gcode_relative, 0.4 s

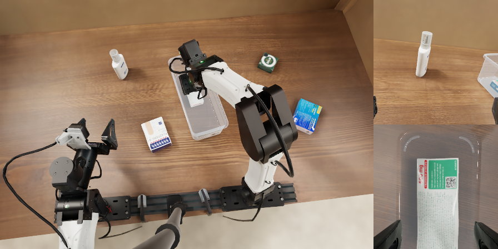R 398 -95 84, 38 8 -92, 22 -98 1, 61. L 241 214 175, 97 -21 -11, -19 -96 19, 95. Camera -39 -44 858, 35 -2 -94, -8 -100 -1

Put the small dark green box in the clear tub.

T1 G91 G1 X17.6 Y-73.8 Z32.7 A-0.4 B1.9 C-10.3 S64.2
